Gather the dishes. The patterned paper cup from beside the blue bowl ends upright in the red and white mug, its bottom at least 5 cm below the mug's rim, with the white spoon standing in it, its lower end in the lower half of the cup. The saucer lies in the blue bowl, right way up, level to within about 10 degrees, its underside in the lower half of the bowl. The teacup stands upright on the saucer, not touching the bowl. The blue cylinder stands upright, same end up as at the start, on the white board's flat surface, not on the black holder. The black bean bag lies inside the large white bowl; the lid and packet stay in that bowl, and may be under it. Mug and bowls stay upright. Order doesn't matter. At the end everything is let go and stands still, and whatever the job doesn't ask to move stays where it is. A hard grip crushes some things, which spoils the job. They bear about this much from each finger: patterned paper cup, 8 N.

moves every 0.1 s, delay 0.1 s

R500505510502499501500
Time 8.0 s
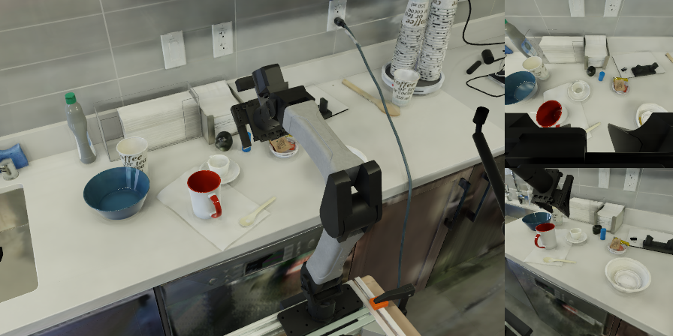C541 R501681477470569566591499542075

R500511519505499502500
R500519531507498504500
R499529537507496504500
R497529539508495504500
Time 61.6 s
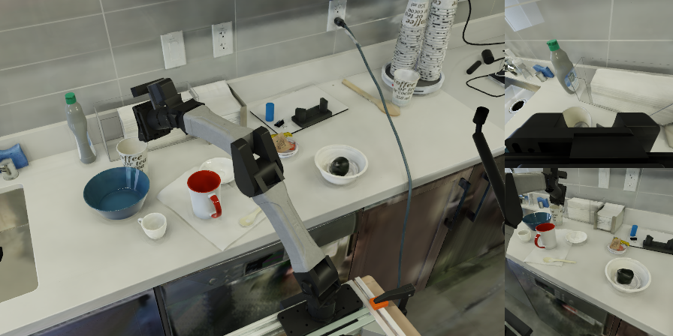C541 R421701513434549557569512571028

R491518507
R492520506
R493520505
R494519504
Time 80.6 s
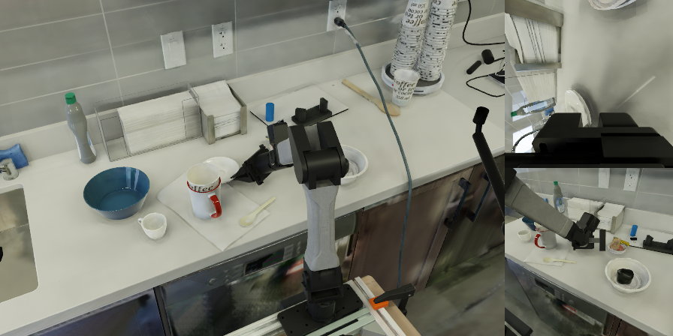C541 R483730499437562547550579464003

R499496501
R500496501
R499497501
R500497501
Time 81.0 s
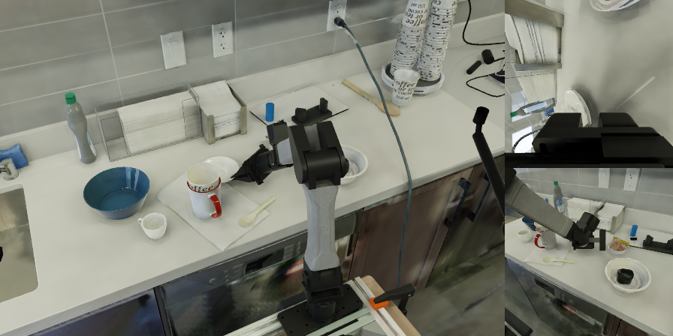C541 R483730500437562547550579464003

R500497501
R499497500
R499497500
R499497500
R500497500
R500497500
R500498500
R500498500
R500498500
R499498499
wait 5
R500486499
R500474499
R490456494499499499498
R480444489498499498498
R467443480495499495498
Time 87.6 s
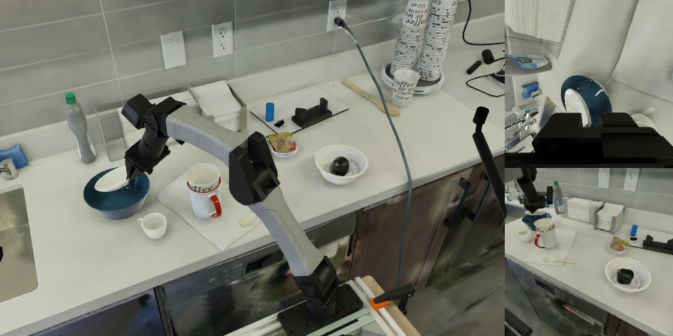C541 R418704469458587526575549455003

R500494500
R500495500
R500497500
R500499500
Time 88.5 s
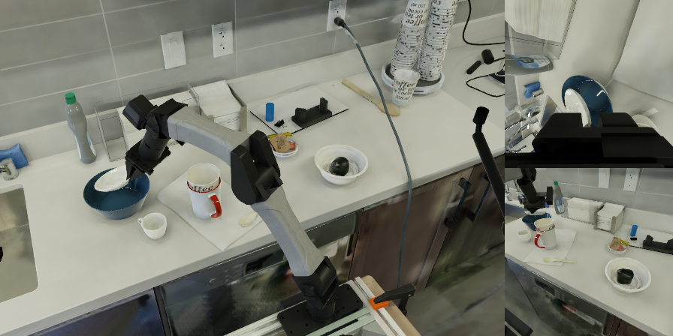C541 R419706468457587526574550456003

R490522505503499504498
R490515505503499504498
R490507505503499505498
R492507504503499504498
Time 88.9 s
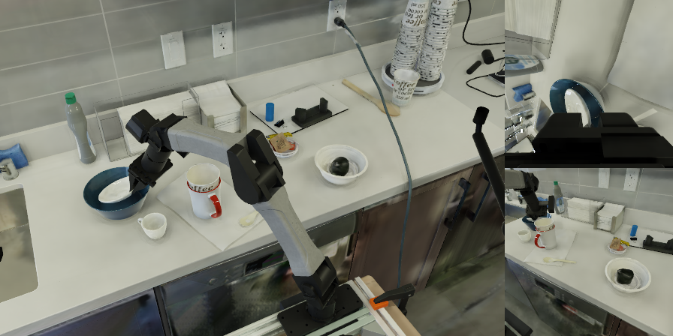C541 R418714469457586527574551456003

R495509501
R497510500
R497510500
R497510499
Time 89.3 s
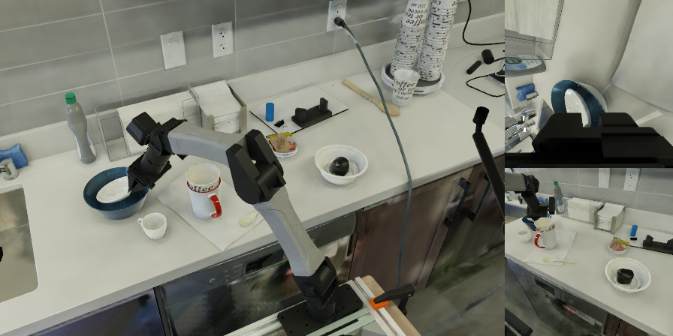C541 R417716470455585528573553457003

R498510499
R498509499
R498508499
R499508498
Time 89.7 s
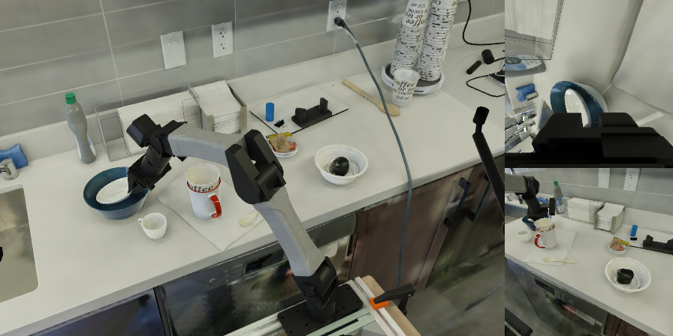C541 R416717470454584529572554457003

R500508498
R500508497
R500508497499499499514
R500507498499499499511
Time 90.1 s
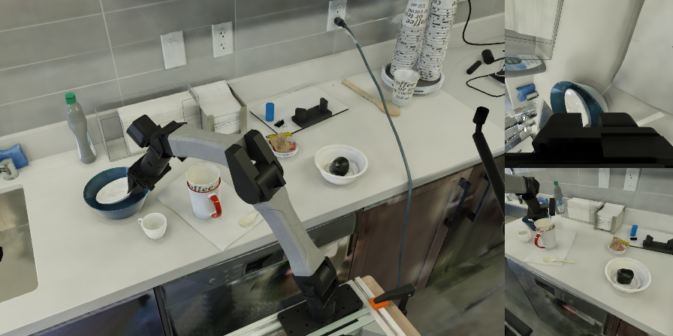C541 R416717470454584529572554457003

R500506498499499499510
R501506497499499499495
R501506497
R501506497
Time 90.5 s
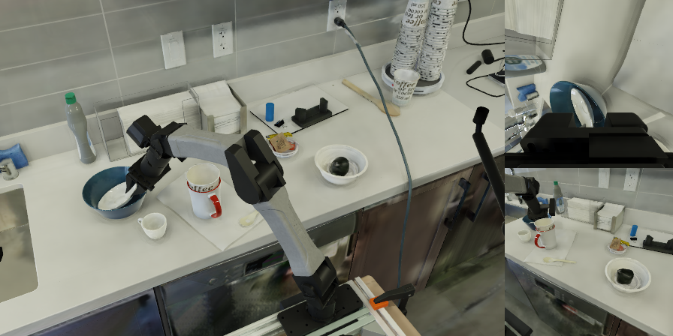C541 R416718470454584529572555457014

R500503498
R500502499
hold
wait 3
R503496498
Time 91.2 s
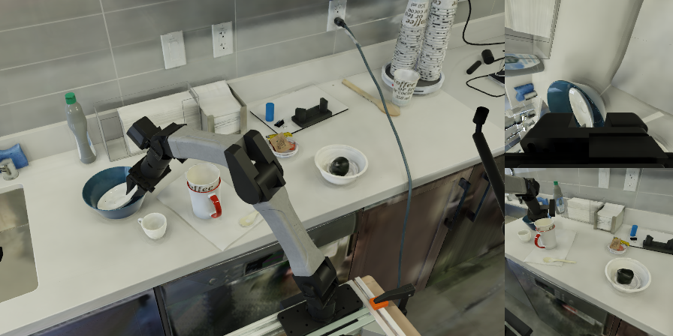C541 R416718470454584528572554457013

R506490496
R510482494
R513475492
R516462490
R518455490
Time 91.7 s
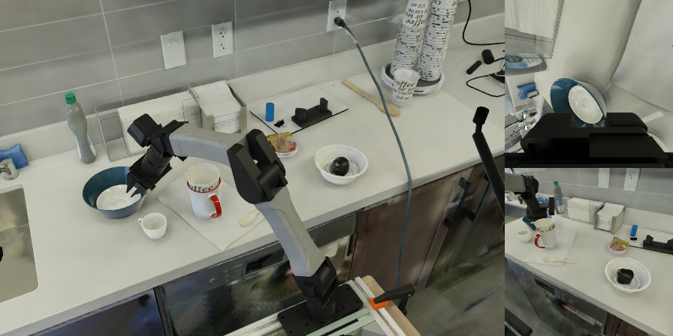C541 R417715469453584528572555458013

R518458490502497497500
R517462490505494497500
R519476488509489495500
R519489487511485493500
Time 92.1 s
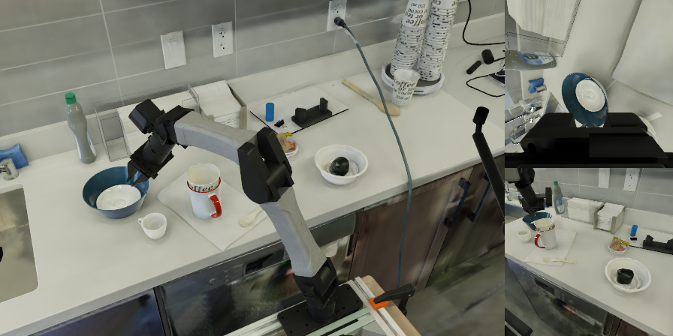C541 R421702466452582529574556464013

R519498486514483492500
R519504487516481491500
R518505489517481492500
R515501493519481494500
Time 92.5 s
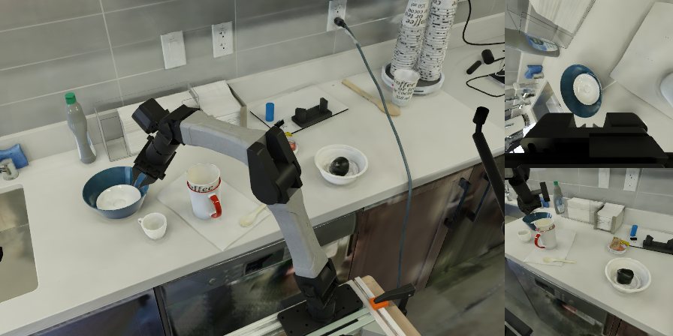C541 R426703460451583528583554486013

R514497495520481495516
R513495496520481495516
R512495496521480495524
R513497496520480495514
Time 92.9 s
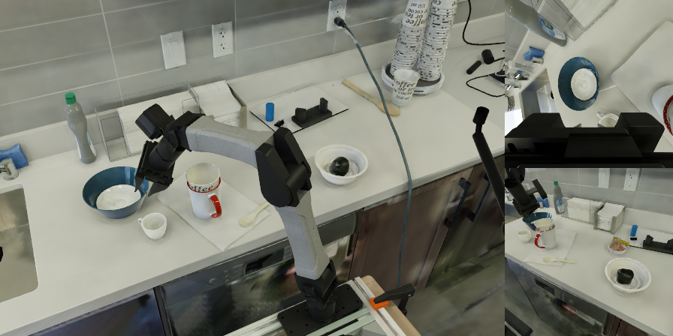C541 R429703456449580530585551508034

R514499495520480495525
R513499496520481495514
R513499496520481495521
R512498496520481495510
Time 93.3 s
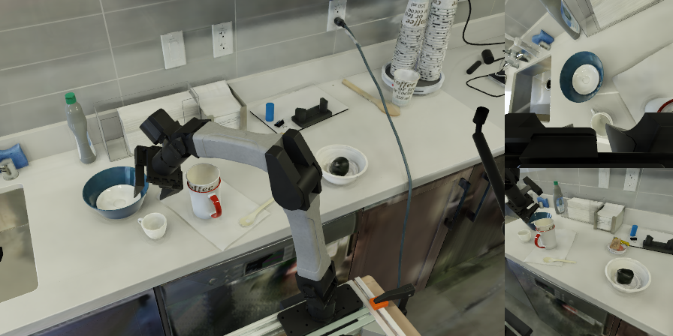C541 R433703452445577532583545534066

R513498496520481495507
R513498496520481495500
R513498496520481495500
R513498496520481495500
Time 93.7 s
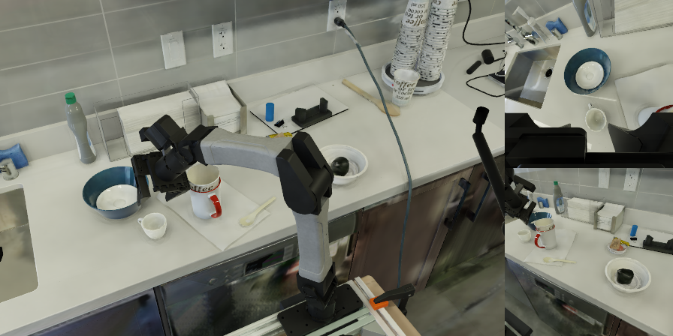C541 R437704449441574532574534558075

R513499495520481494500
R512499496519482495500
R509499499515487496500
R508499501514489496500
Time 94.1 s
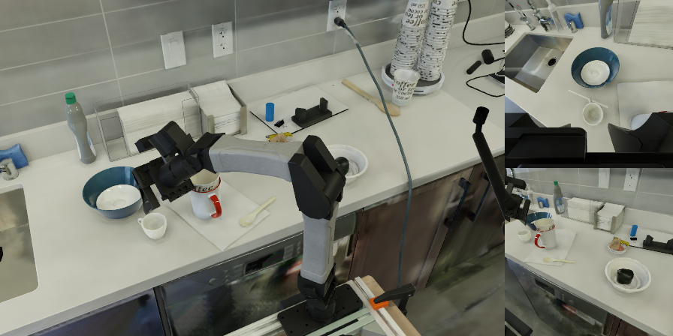C541 R441704445437571531561520576075

R507500501512491497500
R508501499512490496500
R508500499510492497500
R508499500510492497500
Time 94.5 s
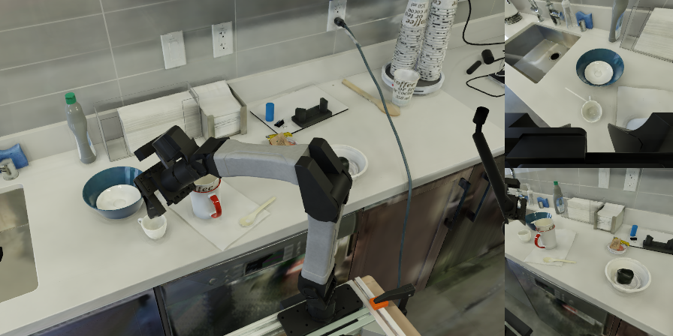C541 R442704443436570531552511585075

R508499499510492497500
R506499500508494498500
R504500501506497498500
R503500504504499499500
